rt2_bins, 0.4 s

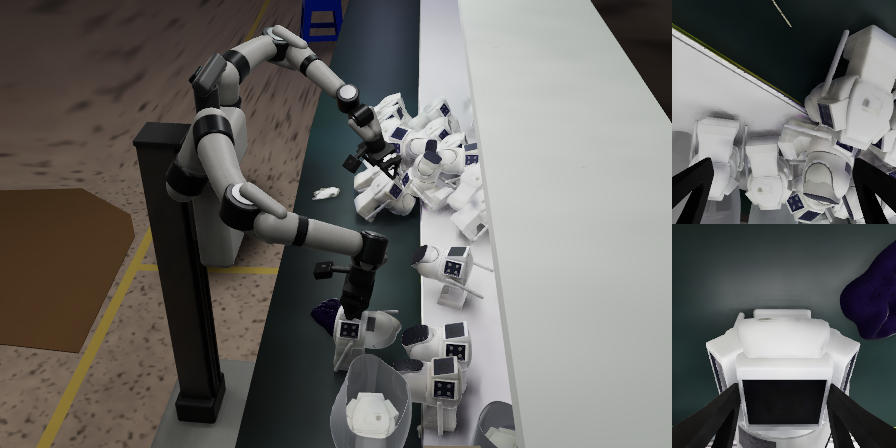R 375 -285 177, -21 0 -98, 5 100 -1, 54. L 420 233 266, 26 23 -94, -65 76 1, 89. Camera 477 -1533 1278, -9 82 -56, 99 11 0

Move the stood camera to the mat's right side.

0 128 127 124 128 128 128 217 128 128 128 128 128 128 0
